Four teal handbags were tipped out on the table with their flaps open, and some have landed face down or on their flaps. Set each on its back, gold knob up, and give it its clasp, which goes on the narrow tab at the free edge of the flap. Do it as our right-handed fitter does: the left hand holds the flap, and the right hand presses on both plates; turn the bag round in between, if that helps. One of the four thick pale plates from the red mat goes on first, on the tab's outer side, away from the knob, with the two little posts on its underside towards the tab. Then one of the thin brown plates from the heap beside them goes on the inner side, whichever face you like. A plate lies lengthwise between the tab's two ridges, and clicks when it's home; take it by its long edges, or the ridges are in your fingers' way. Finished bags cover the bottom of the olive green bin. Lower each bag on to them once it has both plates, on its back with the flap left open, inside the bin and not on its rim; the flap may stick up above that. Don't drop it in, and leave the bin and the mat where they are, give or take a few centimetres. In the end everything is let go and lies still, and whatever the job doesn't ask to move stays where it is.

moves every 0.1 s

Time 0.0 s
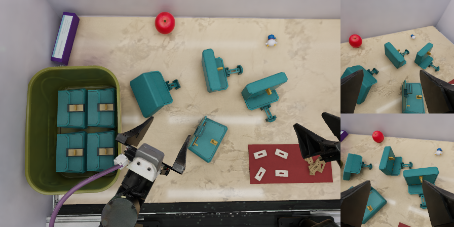C583 R591636264462519591592519534086 L507633258545507589588481457086

R489506498498496497476 L492506495493497503460
R478512496496491494476 L485511490487494505460
R467519494493486490483 L479514485482492507465
R460521493492483488500 L474509483481491508493
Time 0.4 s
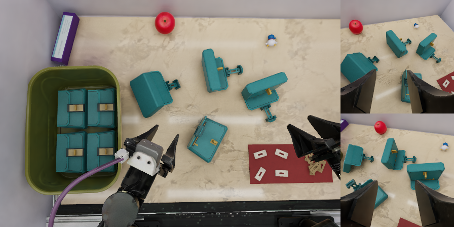C583 R585643263457527586590516540063 L505638255542521588590478462043

R468510494496486490500 L478503486486492507495
R467504494498485491500 L478507485485493508500
R466504493498484491500 L478512484483493508500
R470500495499486493500 L481509487486494507500
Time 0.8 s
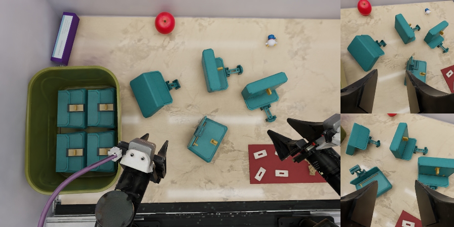C583 R576648262450536579586511550063 L500641252535535587593478471041

R466505494498485492500 L479510487485493508500
R465508493497484491500 L479511485483494509500
R469503494498486492500 L481508488486494508500
R466505494498484492500 L479508487485494508500
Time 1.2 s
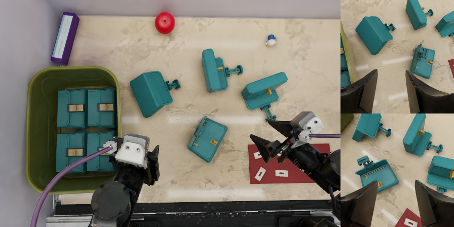C583 R566654260443545568579507561063 L494644248527550582596481481041

R465507493497483491500 L478510484484494508500
R468504494498485493500 L480507486486495507500
R464507493498484492500 L480507486485495507500
R464510491497483491500 L480509484484495508500
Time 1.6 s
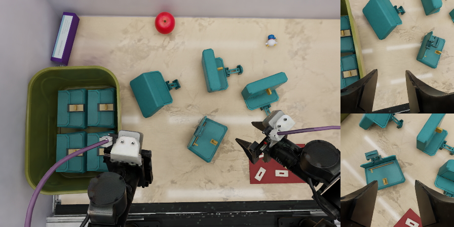C583 R556660257439555557569503572063 L489649244518566573598484489041

R468505493498485493500 L482506486486496507500
R465508494498484493500 L481507485485495507500
R465512493498484493500 L480507484485495507500
R465511493498484493500 L481506485486496507500
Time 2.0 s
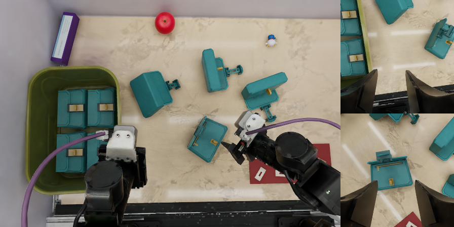C583 R547665256437562547560501580063 L485652241512576564599488496041

R468517496498487495500 L481506486486496506500
R475518499499490497500 L483505486487497506500
R480516503500493499500 L485503488488497505500
R481511505502494501500 L487501489490498505500
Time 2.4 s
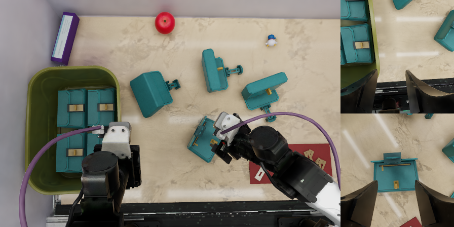C583 R540675255438569537552501585063 L480655238506585552600493501041

R480505506503495503500 L489500490492499504500
R482498505504496504500 L491498492495499503500
R486494504504496504500 L491498493495499503500
R489492503503497504500 L490498493494499503500
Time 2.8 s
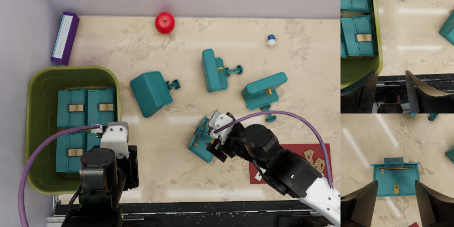C583 R538678255437569537551500586063 L478657236503589546600495503041

R491491502503497503500 L490499494493499503500
R491492502502497503500 L489500493493498503500
R492492501502497503500 L490500492493498503500
R492493502502498503500 L490499492493499503500
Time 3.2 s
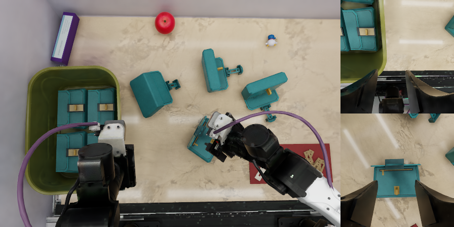C583 R537677255436568536550500587063 L476658234501592540600497506041

R493493502502498502500 L491497494494499503500
R495493502 L493496496496500503500
R497495502 L495496496
R500497501 L497495497
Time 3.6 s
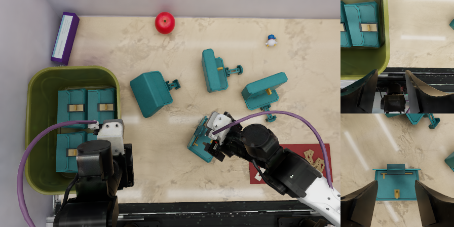C583 R535675256434566536548500588063 L474659233499593536600498506041

L497494498
L498494498
L498494498
L498495499
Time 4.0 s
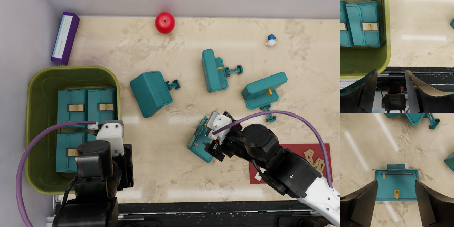C583 R535675256434566536548500588063 L474658233499593536600499506041

L499497499
hold
hold
hold
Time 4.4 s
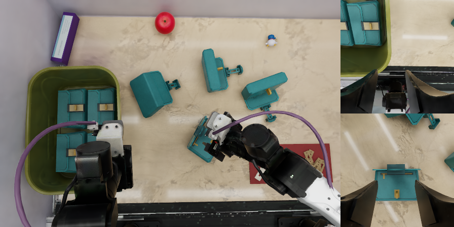C583 R535675256434566536548500588063 L474658233498594535600500506041

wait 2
R497505502
R493510504
R490516506
R488520507
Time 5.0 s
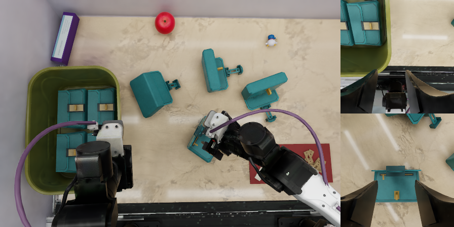C583 R534677257435567536548500588063 L474658233498594535600500506041

R487517507
R490510505
R491506505
R492505505
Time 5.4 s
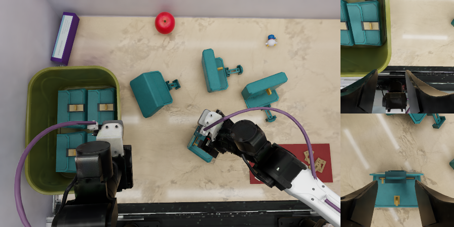C583 R532682258435568535547500588063 L474658233498594535600500506041

R492508504
R493510504
R494511503
R494511503
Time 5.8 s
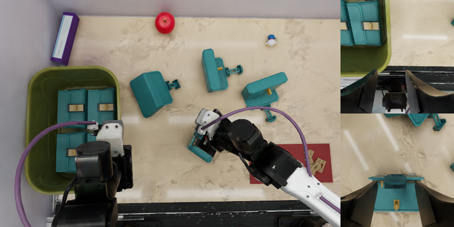C583 R530684259435567535547500588063 L474658233498594535600500506041

R495510503
R496509502
R498507501
R499505500
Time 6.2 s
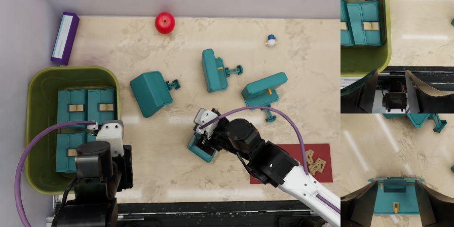C583 R529685259434567535547500588063 L474658233498594535600500506041

R499505500
R500506500
R501507499
R502507498
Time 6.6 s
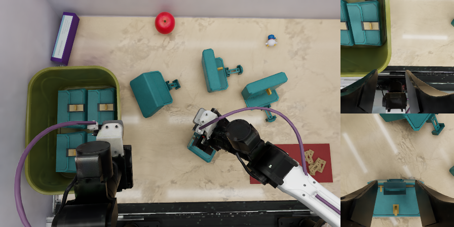C583 R529685260434566537548499588063 L474658233498594535600500506041

R502507498
R501504498
hold
hold
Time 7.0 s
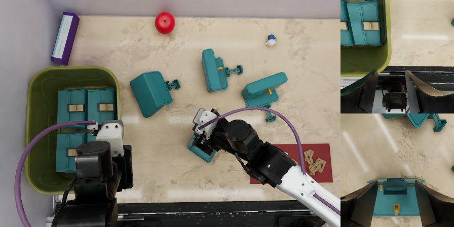C583 R529686259435566536548499588063 L474658233498594535600500506041

hold
hold
R501500500500499500460
R501500500500499500460
R500500500500499500460
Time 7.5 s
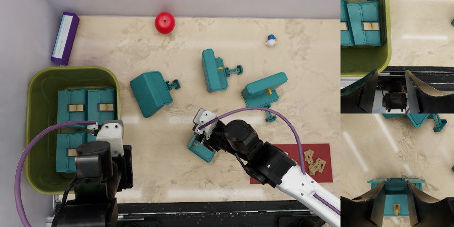C583 R529686259435566536548500588034 L474658233498594535600500506041

R500499500500499500467
R501499500500499500467
R501500500500499500467
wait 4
R499488500499501500490
